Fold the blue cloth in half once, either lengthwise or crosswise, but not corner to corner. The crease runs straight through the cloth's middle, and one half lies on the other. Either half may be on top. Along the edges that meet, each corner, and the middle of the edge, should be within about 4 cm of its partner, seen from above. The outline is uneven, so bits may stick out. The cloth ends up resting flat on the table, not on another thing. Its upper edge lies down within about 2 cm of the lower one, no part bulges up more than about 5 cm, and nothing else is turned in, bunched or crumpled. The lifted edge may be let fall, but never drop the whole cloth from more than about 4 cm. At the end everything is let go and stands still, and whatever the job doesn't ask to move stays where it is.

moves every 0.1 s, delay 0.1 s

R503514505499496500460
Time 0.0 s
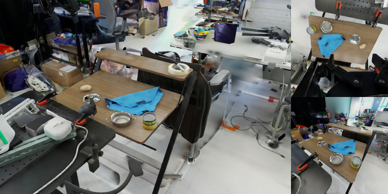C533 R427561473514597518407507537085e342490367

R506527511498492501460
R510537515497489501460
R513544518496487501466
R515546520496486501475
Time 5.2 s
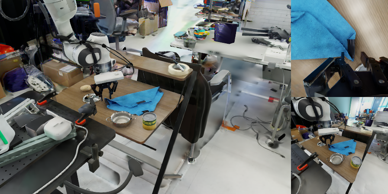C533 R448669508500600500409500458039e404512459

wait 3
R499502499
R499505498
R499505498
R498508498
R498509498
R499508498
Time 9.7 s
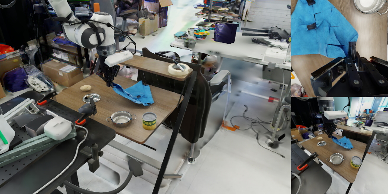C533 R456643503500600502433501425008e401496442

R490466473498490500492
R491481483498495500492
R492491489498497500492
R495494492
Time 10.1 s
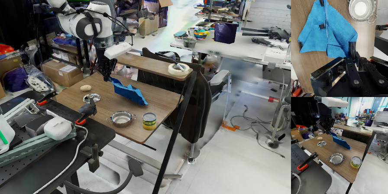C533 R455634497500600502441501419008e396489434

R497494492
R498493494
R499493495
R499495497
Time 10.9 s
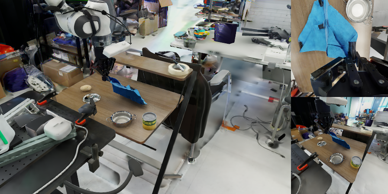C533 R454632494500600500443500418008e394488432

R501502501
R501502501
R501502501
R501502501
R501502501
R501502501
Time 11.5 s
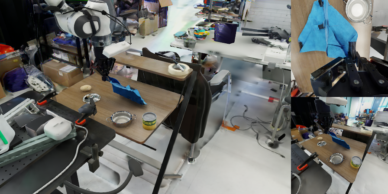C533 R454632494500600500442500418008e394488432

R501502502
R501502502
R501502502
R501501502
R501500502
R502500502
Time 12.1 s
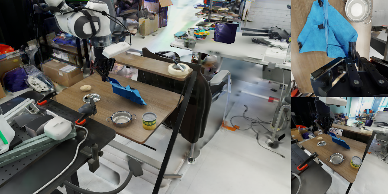C533 R453632494499600500442500418008e395488432

R502500502
R509501516502497499492
R516502529503494498492
R519504535503493498492
R523507541504490497492
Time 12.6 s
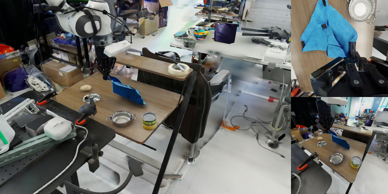C533 R455632498500600501443501418008e396489433

R525509543504488497492
R524509541504488498492
R525512542506491496492
R527514543508493495492
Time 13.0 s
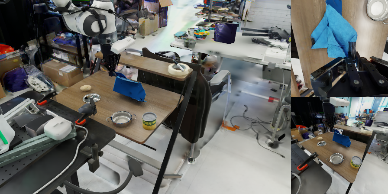C533 R460633510503600505450505414008e400493438

R525514540509495495492
R525519540511496495492
R525522541512497494492
R523522538512497494492
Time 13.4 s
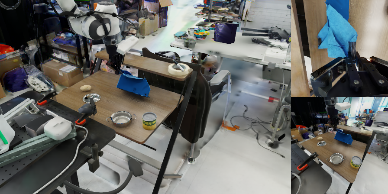C533 R467636521508599513453515413008e405499443

R522527537512497494492
R521531537513498494492
R520530534512498494492
R519535531513498494492
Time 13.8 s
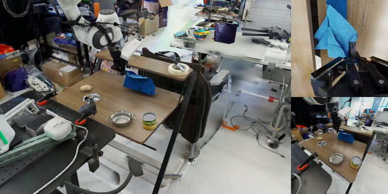C533 R472644531514596524455528415008e411507448

R519538530513498494492
R518537526513498494492
R516537521510499495492
R514534517507499496492
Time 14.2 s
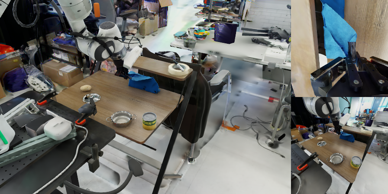C533 R475654539518592535457539419008e417518452

R512528515505498496492
R510520513504498496492
R509516510503498496492
R508514507502498497492
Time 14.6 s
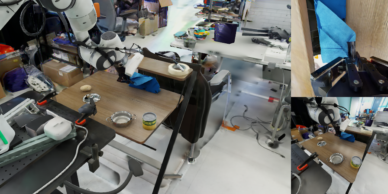C533 R477662542520590539457544421008e421527454

R507512506502498497492
R506511505502498497492
R506511504501497497492
R506512504501497497492
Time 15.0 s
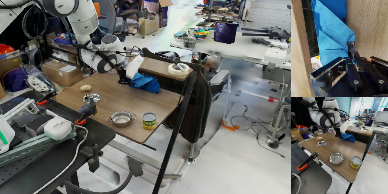C533 R478665544520589540457545422008e423530455

R506511504501497497492
R505509503501497497492
R504506502501497497492
R504504501501498497492
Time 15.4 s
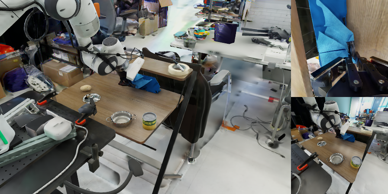C533 R478668545520589541457545422008e423533456

R504502501501498497492
R504501500500497497492
R503501500500497498492
R503501500
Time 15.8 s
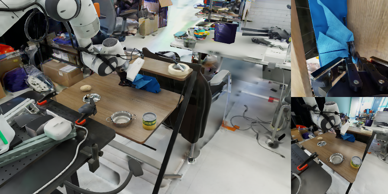C533 R479668545521589541458546422008e423534456

R502501500
hold
hold
R499500500500501500522
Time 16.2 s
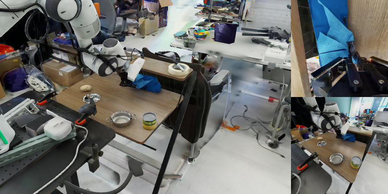C533 R480669545521588542460547421008e424534456

R500500500500501500522
R499500500500501500521
R499500500500500500512
hold
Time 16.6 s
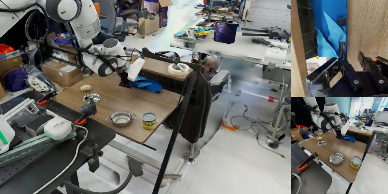C533 R480669545521588542460547421029e424534456

hold
hold
hold
hold
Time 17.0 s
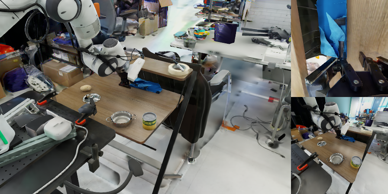C533 R479669545521588542460547421030e424534456

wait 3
R497489494
R495478489
R489458479500500500530
R483439468499500501530
R478425460499500501540
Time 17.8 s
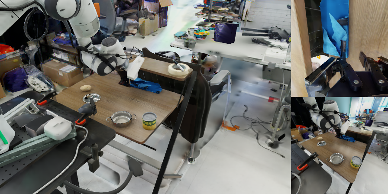C533 R479664545523587543461549422038e423531455

R480439463498500502540
R477438459497500502534
R479459466497500502525
R481475473497500503517
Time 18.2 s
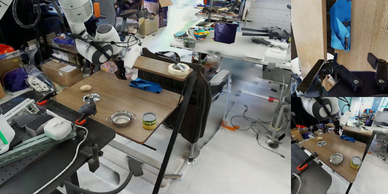C533 R477647538524586544461550423073e420516448

R485488479497500503508
R488495485497500503500
R491498488497500503500
R493497490498501503500
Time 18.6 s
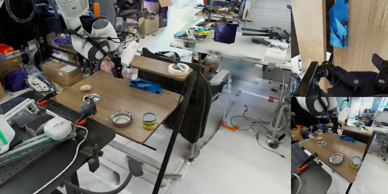C533 R475643535523587544461549422085e417510444

R495496492498501503500
R497495494
R498496497
R499498499
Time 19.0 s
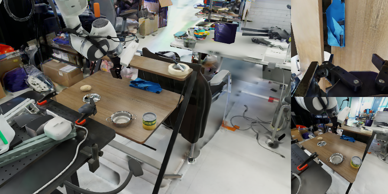C533 R473642533522588542460547422085e417509443

hold
R499502501
R500502501
R501502502
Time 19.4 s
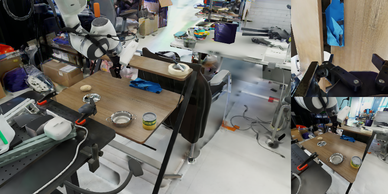C533 R473642532521589541459547421085e416508442

R501501502
R501501502
R502501502
R502501502
R502501502
R502501502
R502501502
R502501502
R502501502
R502501502
R502501502
R501501502
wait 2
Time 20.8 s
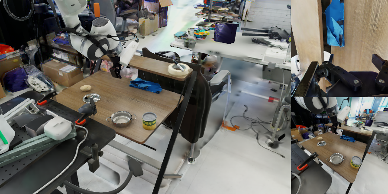C533 R473642532521588542459547422085e417508443

hold
hold
hold
R503512508502499498460
R507525515505499497460
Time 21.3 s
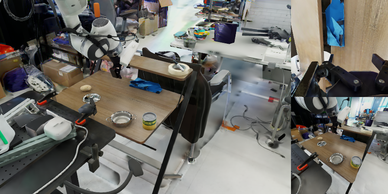C533 R473642533521588542459547422084e417509443

R506524514505499497460
R509533518506499497460
R511536522506499496461
R510527519505499497470
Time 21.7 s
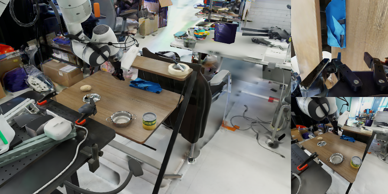C533 R474649536523586545461551423049e421515446

R511528520506499496479
R511526520506498496489
R511525519505498496500
R509519515504498496500
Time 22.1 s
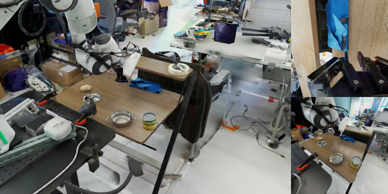C533 R476657541524583550462555426024e425525449

R509516513503499497500
R508513512502499497500
R507511512501498497500
R506510511501498497500
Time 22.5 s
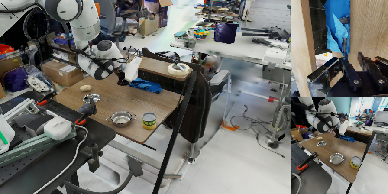C533 R478662544525582552462557428024e427532450

R505510510500498497500
R505510508500498498500
R505509507500498498500
R506509506499498498500
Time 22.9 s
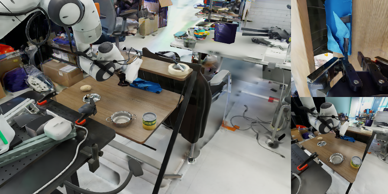C533 R479665546525581553462558428024e428535452

R505507505499498498500
R503505504499498498500
R502504503499498498500
R501503501498498498500
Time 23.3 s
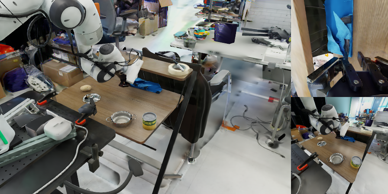C533 R480667547525581553462559429024e428538452

R501502500498498498500
R501501500498498498500
R502501499498498498500
R502501498
